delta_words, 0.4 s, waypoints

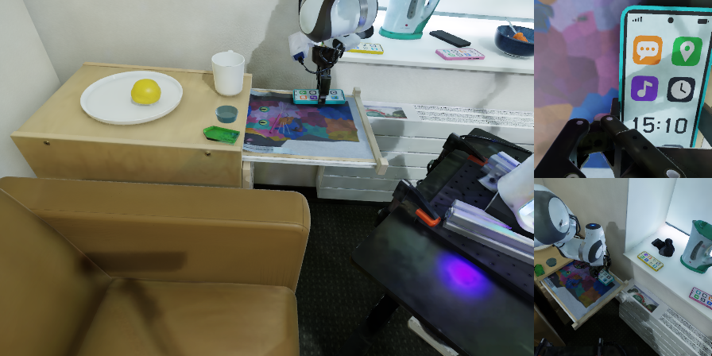R 195 504 846, 7 100 -2, 5 1 100, 73. Camera 490, 4 72 69, 100 -6 0

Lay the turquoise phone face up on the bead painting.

R left 4 down 14 near 2 cw 1 tipleft 1 close 40
